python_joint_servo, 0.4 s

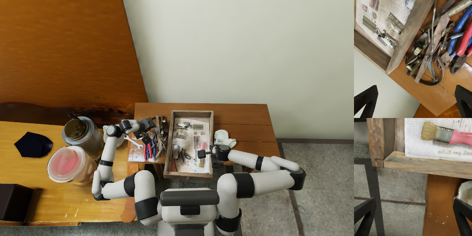R joints -53 74 -75 -142 -6 58 -58, 286 -179 163, -5 1 -100, 100 -1 -5, 89. L joints -9 53 9 -118 -17 -50 -85, 456 208 247, 26 -39 -88, -37 80 -47, 89. Camera -106 23 1278, 53 1 -85, -2 -100 -3
right.servo_j([-0.928, 1.294, -1.315, -2.485, -0.099, 1.018, -1.014])
right.gripper.move(0.089)
left.servo_j([-0.151, 0.921, 0.149, -2.053, -0.295, -0.868, -1.489])
left.gripper.move(0.089)

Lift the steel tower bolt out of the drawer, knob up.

left.servo_j([-0.394, 0.802, -0.245, -1.951, -0.428, -0.794, -1.503])
